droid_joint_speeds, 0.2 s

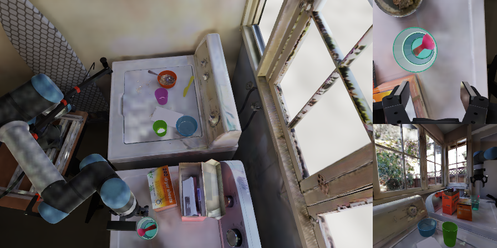R joints -230 -58 58 -94 -94 45, 563 -487 252, -1 -10 -100, -100 9 0, 59. Camera 754 -605 1220, 3 45 -89, 100 -7 0

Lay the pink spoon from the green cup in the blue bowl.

[-0.05, 0.42, -0.52, 0.30, -0.07, -1.18, 0.51]
